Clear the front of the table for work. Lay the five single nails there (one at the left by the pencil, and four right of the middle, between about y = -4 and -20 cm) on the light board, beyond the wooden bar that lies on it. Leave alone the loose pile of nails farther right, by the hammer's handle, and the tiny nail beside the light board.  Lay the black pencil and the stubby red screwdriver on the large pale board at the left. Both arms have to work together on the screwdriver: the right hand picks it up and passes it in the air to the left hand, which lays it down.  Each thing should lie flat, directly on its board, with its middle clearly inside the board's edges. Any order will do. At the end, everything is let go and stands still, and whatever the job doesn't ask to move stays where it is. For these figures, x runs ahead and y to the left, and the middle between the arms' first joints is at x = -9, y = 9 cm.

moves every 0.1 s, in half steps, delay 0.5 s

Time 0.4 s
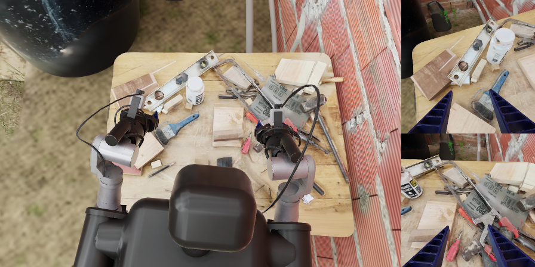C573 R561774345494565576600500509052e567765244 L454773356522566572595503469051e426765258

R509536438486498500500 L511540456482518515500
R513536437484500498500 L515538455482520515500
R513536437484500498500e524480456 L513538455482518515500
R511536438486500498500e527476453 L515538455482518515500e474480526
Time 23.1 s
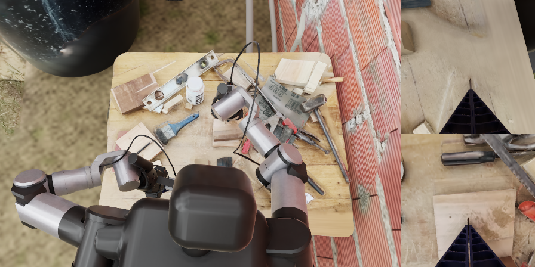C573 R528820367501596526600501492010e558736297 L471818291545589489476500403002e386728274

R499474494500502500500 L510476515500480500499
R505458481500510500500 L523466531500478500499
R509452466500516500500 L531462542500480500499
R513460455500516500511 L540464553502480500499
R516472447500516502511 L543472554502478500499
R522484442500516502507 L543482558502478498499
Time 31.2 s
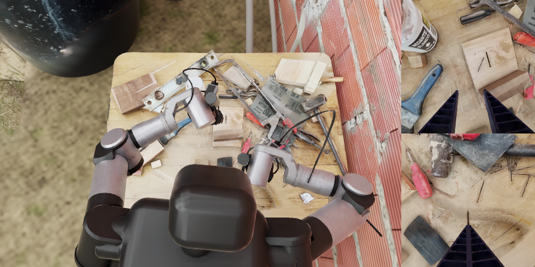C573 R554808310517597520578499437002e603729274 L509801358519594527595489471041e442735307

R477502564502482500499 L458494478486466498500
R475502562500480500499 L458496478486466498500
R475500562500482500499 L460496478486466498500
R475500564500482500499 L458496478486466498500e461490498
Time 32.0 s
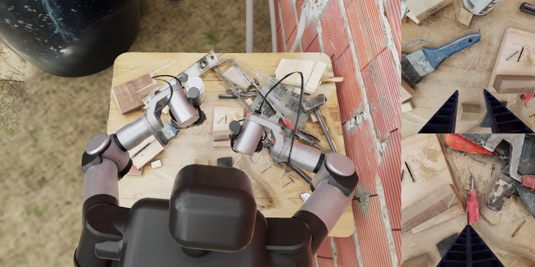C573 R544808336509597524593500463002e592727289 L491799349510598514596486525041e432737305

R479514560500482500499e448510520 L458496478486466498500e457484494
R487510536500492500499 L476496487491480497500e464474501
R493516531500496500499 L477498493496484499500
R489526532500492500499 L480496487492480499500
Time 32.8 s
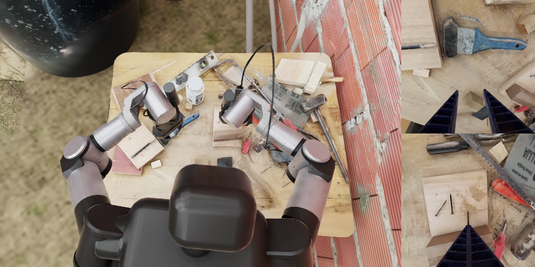C573 R535810358502597526599501488002e576727298 L475798341510600499574493567041e417734302

R497520509 L487498494496490501500
R499516506 L491498493496492499500
R499514504 L491498495498492498500
R499514506 L491498497498492498500e484480502
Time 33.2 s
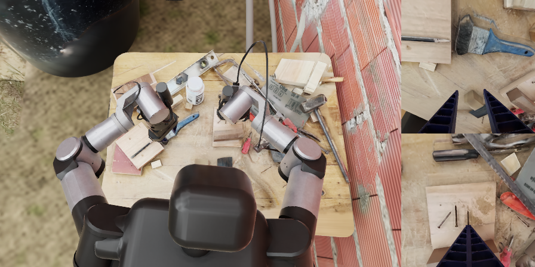C573 R533814363501597526600501493002e571728299 L471798338511599496565496576041e413732301

R499514506 L493498497496494499500e484476504
R499512506 L491498497498494500500
R501508504 L495500497
R500504502
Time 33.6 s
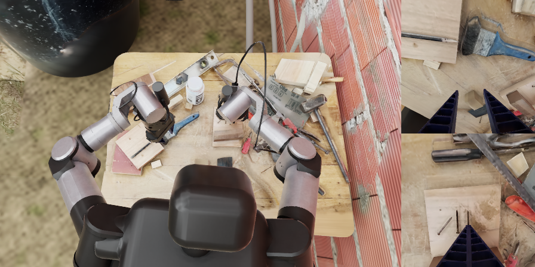C573 R532817364501597526600501493002e568729300 L469797337511599494560498580041e411730301

hold
hold
hold
R500502502500500498514
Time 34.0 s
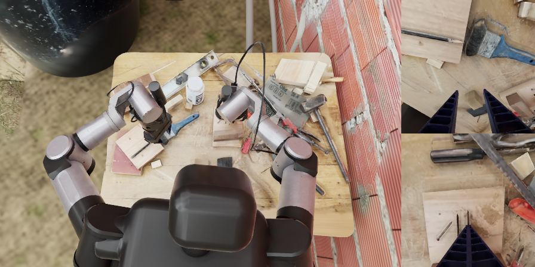C573 R532820365501597526600501493002e566730300 L467797336512599492556500583041e408727301

R500500502500500498508
hold
hold
hold
hold
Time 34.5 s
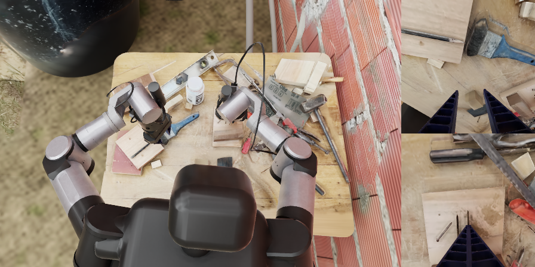C573 R532820365501597526600501493003e565730300 L467797336512599492556500583041e408727301

hold
R499486496500498500500
R499472494500496500500
R499458478502488502500
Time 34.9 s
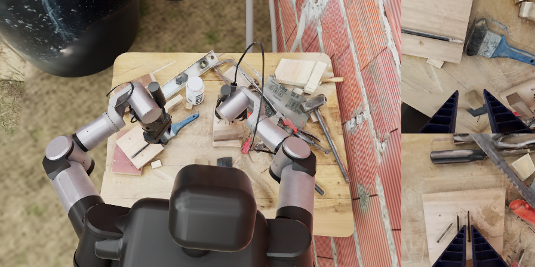C573 R532820366502597526600500493009e565730300 L467797336512599493556499583041e408727301

R499450464500480502500
R502462445498478502512
R501472437500478502512
R505488428500478500507
R505494426500478500500
R507500426498478500500
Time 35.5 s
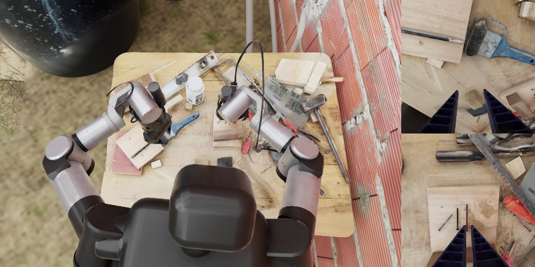C573 R533813363501597526600499499009e571728299 L467797336512599493556499583041e408727301

R507500428498478500500e545512463
R507502428500478500500e542514459
R505500426500478502500
R507500428498478502500
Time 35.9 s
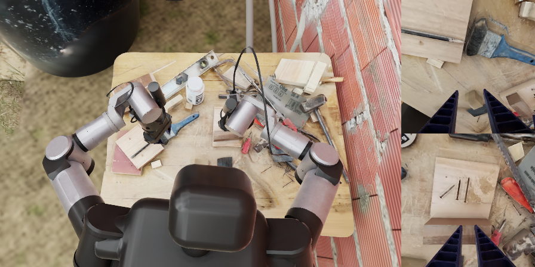C573 R534808350497596526599500514020e583727295 L467797336512599493556499583041e408727301

R507500428498478502500
R507500428500478500500
R507500426500478500500
R507502426498478500500
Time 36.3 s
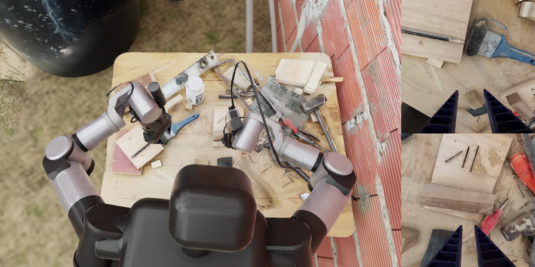C573 R536808336493597525596499529020e593728288 L467797336512599493556499583041e408727301

R507502426498480500500
R507504426500480502500e528502455
R507506426500478502500e527502453
R503504453498488500500
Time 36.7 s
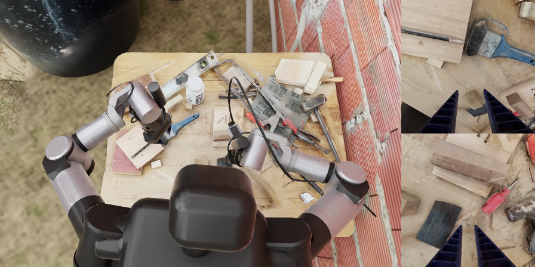C573 R538808322489597524590499544020e601726281 L467797336512599493556499583041e408727301

R501510464498490500500
R500518462500486500500
R503520455498486500500
R500510474498492502500
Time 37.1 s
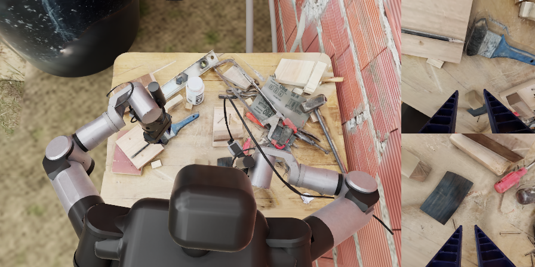C573 R540809308486596522582499557020e606725274 L467797336512599493556499583041e408727301

R498514488498494500500
R497520494500494500500
R497522494500496500500
R499518494498496500500
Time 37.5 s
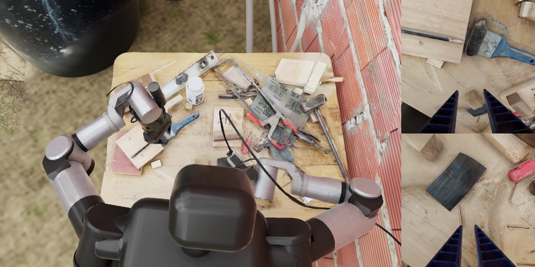C573 R541812299483597520576499566020e609726269 L467797336512599493556499583041e408727301

R497516494498496500500
R499514494500496500500
R497514494
R499514496498496500500
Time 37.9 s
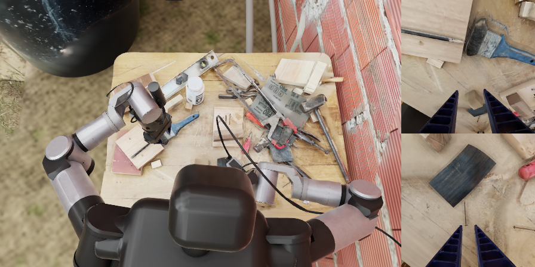C573 R541815297483597519573499568020e609727268 L467797336512599493556499583041e408727301

R497510496
R500506498
hold
hold
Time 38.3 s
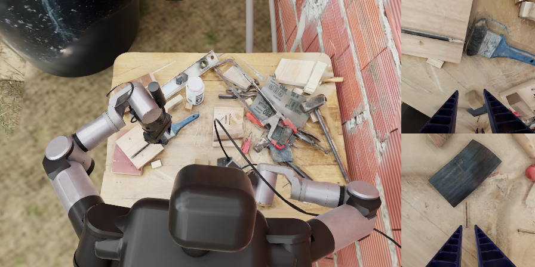C573 R541817297482597519571499570020e609728267 L467797336512599493556499583041e408727301

hold
hold
R494522503
R491542505
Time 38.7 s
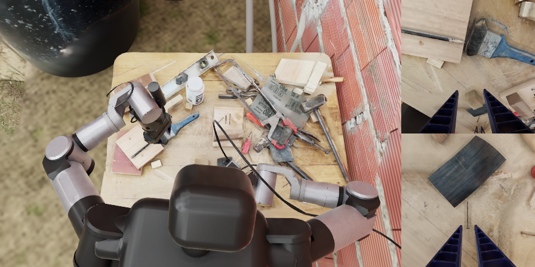C573 R541819297482597518570500572020e608729267 L467797336512599493556499583041e408727301

R492542503
R498522502500500500479
R500506500500500502479
R502502500500500500491
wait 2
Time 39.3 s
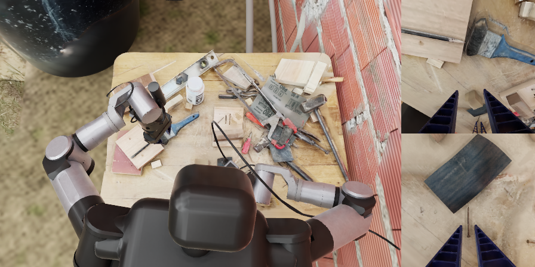C573 R539824298482597518570500572020e607731267 L467797336512599493556499583041e408727301

hold
R504470499
R502438500
R497450505
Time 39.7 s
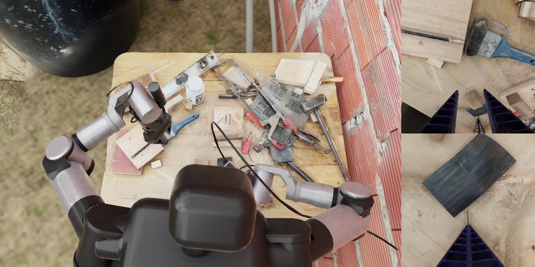C573 R539826298481596518570500572002e606732267 L467797336512599493556499583041e408727301

R497482505
hold
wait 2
R499486508500510500499
R499476518500520500499
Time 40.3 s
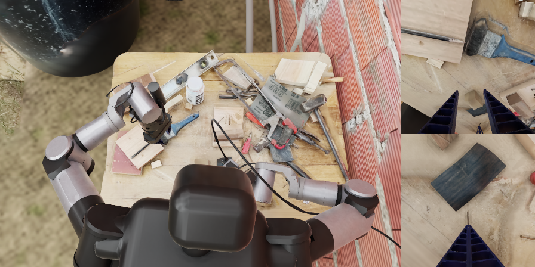C573 R539818298481597518569500572002e608729268 L467797336512599493556499583041e408727301

R496464539502524502499
R494458554502524502499
R494464566502522500499
R495474572500522500499
R497484573500524500499
R497490575502526500499
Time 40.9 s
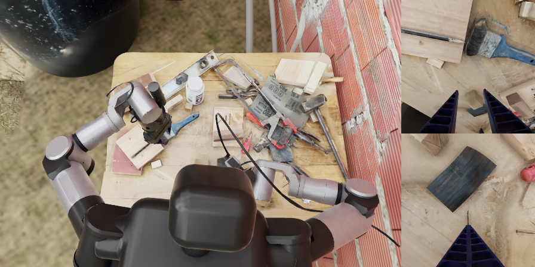C573 R539815300484597519576500565002e607728270 L467797336512599493556499583041e408727301

R497496573502526500499e469520525
R497498573502524500499e465520523
R497498571500524500499
R497498573500524500499
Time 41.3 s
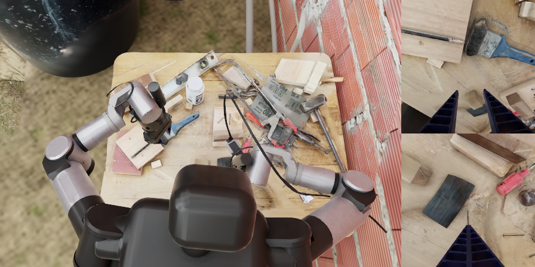C573 R538809312487597522586500551002e604728276 L467797336512599493556499583041e408727301

R497498575500526500499
R499500571500526500499
R497500571500524500499
R497502571500524500499
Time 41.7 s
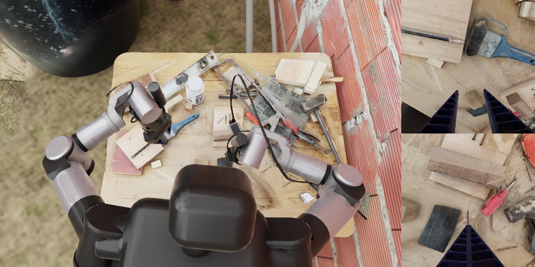C573 R538808327491597524594500535002e597730281 L467797336512599493556499583041e408727301

R499506571500526500499
R499512571500526500499
R500508542500516500499e464510514
R501514534502512500499e469512507
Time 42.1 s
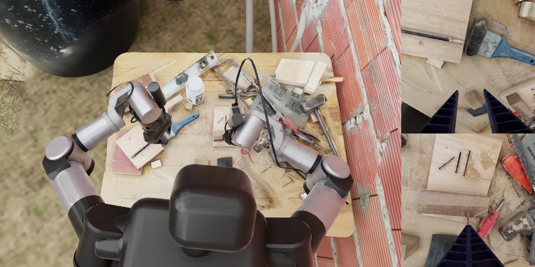C573 R537808342495597526598500518002e589731288 L467797336512599493556499583041e408727301

R499524535500514500499
R499524535500514500499
R501512522500508500499
R502516512
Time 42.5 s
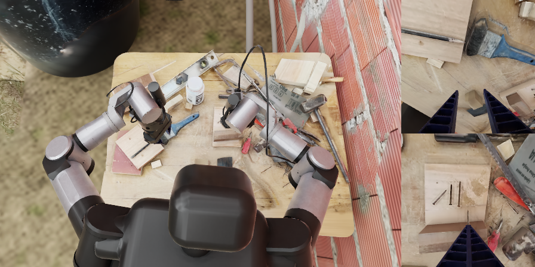C573 R536809355500597526600500502002e579731294 L467797336512599493556499583041e408727301

R498518512
R498520510
R501516508
R501514506
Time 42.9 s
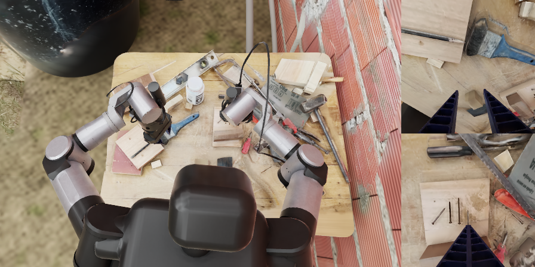C573 R536813361502597526600500493002e573733296 L467797336512599493556499583041e408727301

R501512506
R499512506
R499512506
R499508506
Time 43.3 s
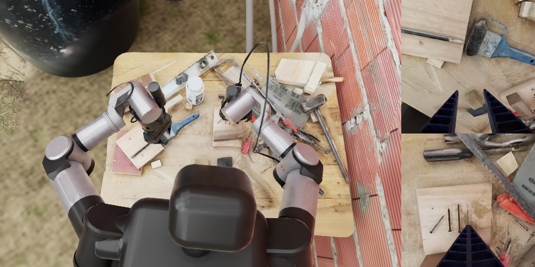C573 R536817363501597526600500492002e570733297 L467797336512599493556499583041e408727301

R501504504
hold
hold
hold
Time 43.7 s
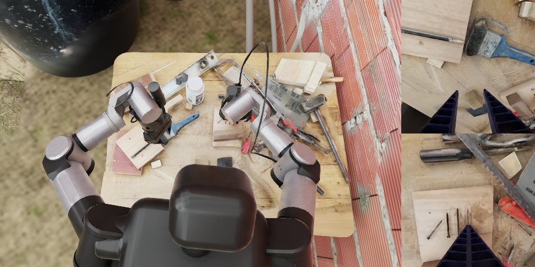C573 R536819365501597526600500492002e568734297 L467797336512599493556499583041e408727301

hold
hold
R500500500500500500514
R500500500500500500508
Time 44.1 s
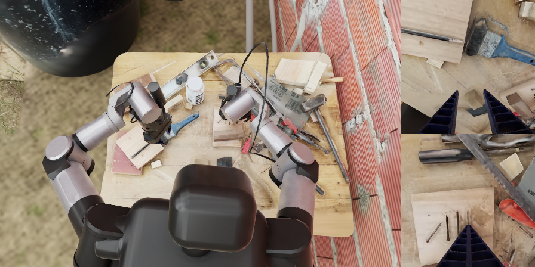C573 R536820365502597526600500492002e567734297 L467797336512599493556499583041e408727301

hold
hold
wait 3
R500490498498516500500
R501482496498532500500
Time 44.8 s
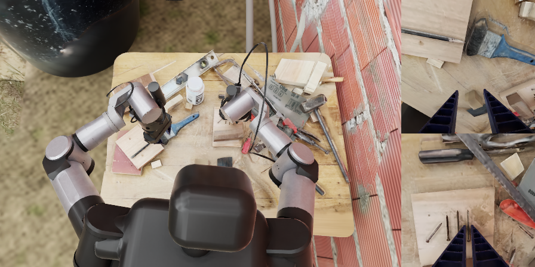C573 R536820365502597526600500492009e567734298 L467797336512599493556499583041e408727301

R501470494498538500500
R500464488496538501500
R500464486498536502523
R501470482498536502523
R507478479496538503514
R509484478496538503500
R509488478498538502500
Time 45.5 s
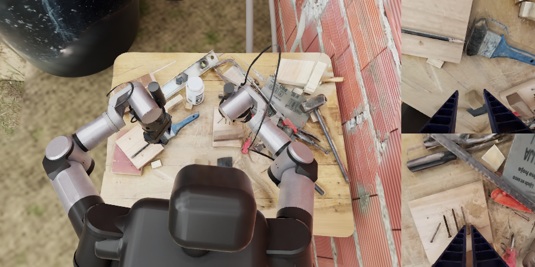C573 R537816363508597523595499470009e566733298 L467797336512599493556499583041e408727301

R507492481498538502500
R507494483498538502500
R506494485496538503500
R504496483497538505500
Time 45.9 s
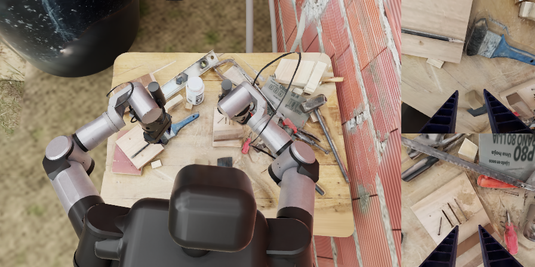C573 R537810360512598518583500444032e567732298 L467797336512599493556499583041e408727301

R506498485499538504500
R506498485498538502500
R506498485498538502500
R504498483499538504500
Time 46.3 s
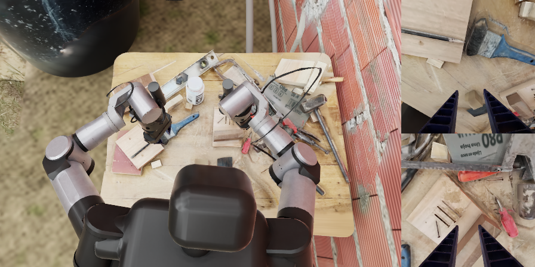C573 R539809356515598513564500423032e568733298 L467797336512599493556499583041e408727301

R506500483499538504500
R506500485499538504500
R506500485499538504500e517498495
R506500485499540504500e522496497
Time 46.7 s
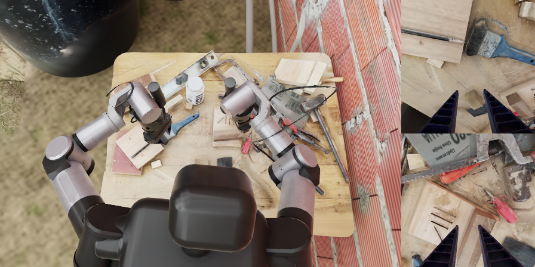C573 R540808353516598507540500408032e568734297 L467797336512599493556499583041e408727301

R508498487500538502500
R506498485501536504500
R507500483501538504500
R510500484501540504500
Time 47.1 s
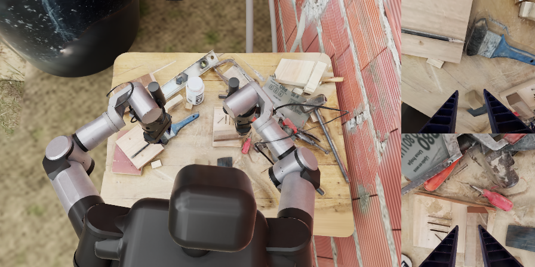C573 R541808350514599502512500401032e569736296 L467797336512599493556499583041e408727301

R506500485501538504500e525500490
R508500485501538504500e527496492
R508500485502536502500
R504502483503536504500
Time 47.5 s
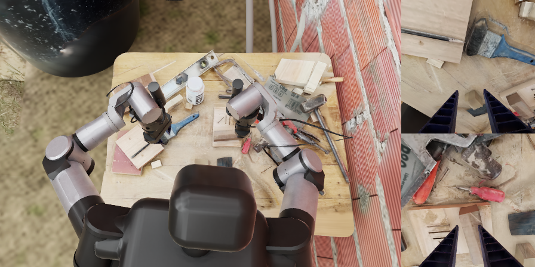C573 R542808347512599498483500401032e572736294 L467797336512599493556499583041e408727301

R506502485501538504500
R508502485500538502500e525500488
R508500485502538502500e528496488
R506502485502536502500
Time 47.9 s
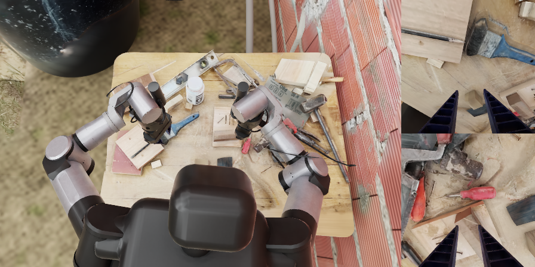C573 R543808344508600496452501412032e577737291 L467797336512599493556499583041e408727301

R504504483503536504500
R506502485502538502500
R507502483502538502500e524500484
R504502485502538502500e526496486
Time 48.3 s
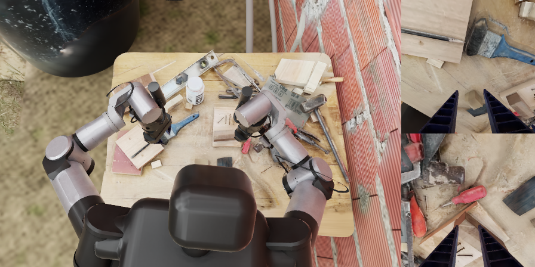C573 R544808342505600496429501430032e580739288 L467797336512599493556499583041e408727301

R506504483502538502500
R502506484504538501500
R506506485504538501500
R504506483502536502500e516502485
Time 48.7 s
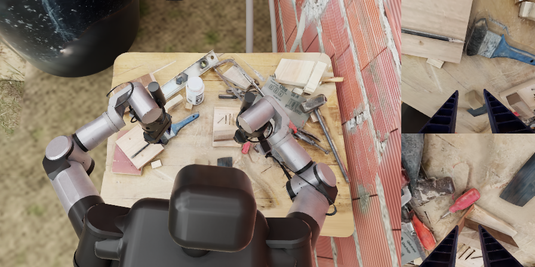C573 R545808339503600496414500449032e583741285 L467797336512599493556499583041e408727301

R502506484502538502500e516498487
R504506485504536499500
R502508486504536499500
R500506490500522500500
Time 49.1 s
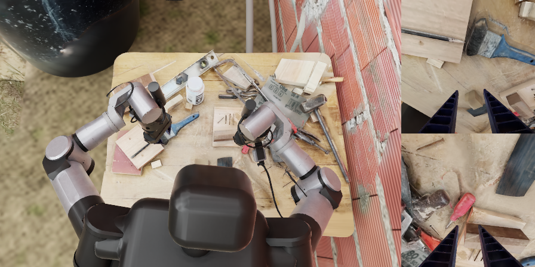C573 R546809336501600498403500476032e586742282 L467797336512599493556499583041e408727301

R497506490500520500500
R499508492502530500500
R498508490502522502500
R499506492502522500500
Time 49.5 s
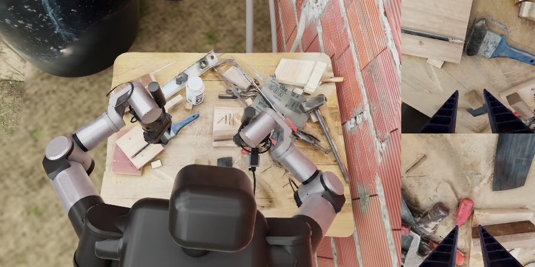C573 R546811334500600501400500504032e588743279 L467797336512599493556499583041e408727301

R499508492502530500500e470536476
R495508493502522500500e466538475
R495504493500510502500
hold
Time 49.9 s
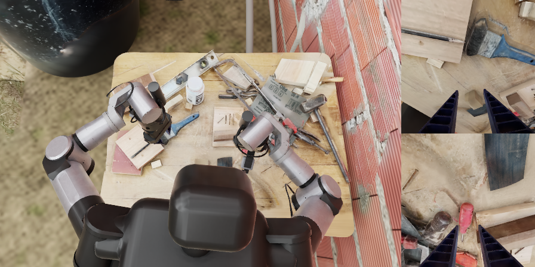C573 R546812332501600502402500522032e586746276 L467797336512599493556499583041e408727301

hold
hold
hold
R504530499
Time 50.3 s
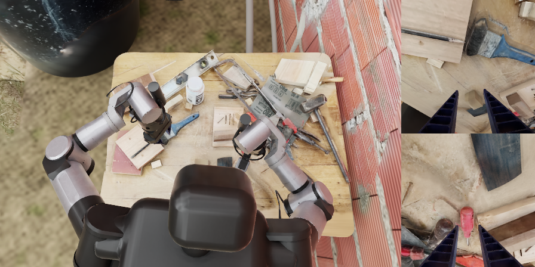C573 R546814331502600504407500537032e582751273 L467797336512599493556499583041e408727301

R506560501
R508570497496498499500e470530474
R506540497e466528479
R499514496498502502468
R504502499500502500468
R500502498500500500477
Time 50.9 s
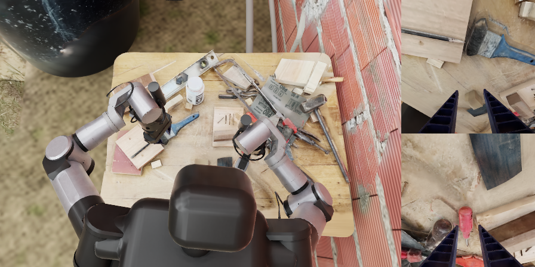C573 R546817332501600505407499538032e582752272 L467797336512599493556499583041e408727301

R500502500500500500477
R500502500500500500477
R500456498
R500412498
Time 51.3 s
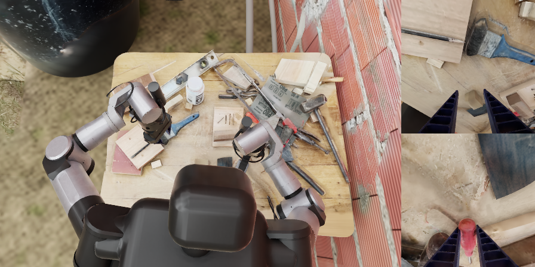C573 R547824331501600503407500537024e578755269 L467797336512599493556499583041e408727301

R500430510
R500476510e490504502
Re487508496
hold
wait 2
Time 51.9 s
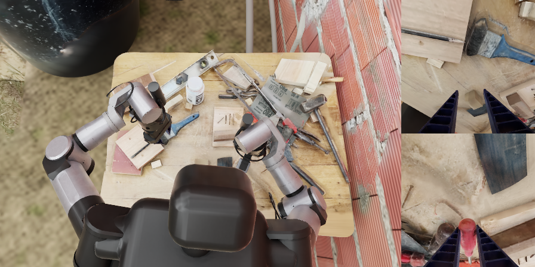C573 R547815331501600502407500537024e578755270 L467797336512599493556499583041e408727301

hold
R498494500 L504498501500490498500
R496492501 L508498501499482496500
R491486505500484500490 L512498498501482494500
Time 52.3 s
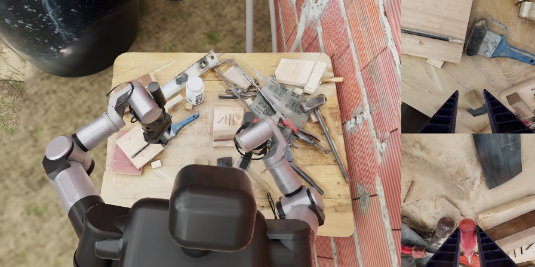C573 R547813331501600503407500537024e577755270 L467797336512599493556499583041e408728301

R487482506500468500490 L516498498501482494500
R487482506502462500490 L518498499501480494500
R486484504502462500490 L518498499501480494500
R484484504500462500490 L518498497501482494500
R485484506500462500490 L518498497501482494500
R485486508502462502490e528468524 L518498499501480494500
